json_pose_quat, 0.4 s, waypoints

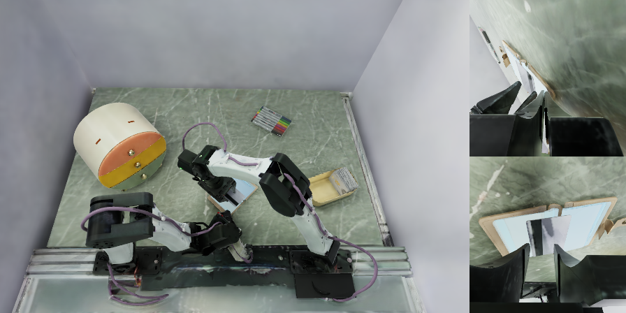R 226 -7 27, 18 -19 -97, 71 -65 26, 33. L 155 -9 15, 58 -53 -62, -46 42 -78, 0. Camera -180 10 948, 52 -4 -85, -1 -100 4
{"right": {"position": [0.226, -0.007, 0.027], "rotation": [0.125, 0.907, 0.400, 0.042], "gripper": 0.033}, "left": {"position": [0.155, -0.009, 0.015], "rotation": [0.178, -0.363, 0.823, -0.398], "gripper": 0.000}}

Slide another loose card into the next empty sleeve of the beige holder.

{"right": {"position": [0.232, -0.011, 0.027], "rotation": [0.122, 0.906, 0.402, 0.044], "gripper": 0.044}, "left": {"position": [0.152, -0.003, 0.006], "rotation": [0.173, -0.366, 0.835, -0.373]}}
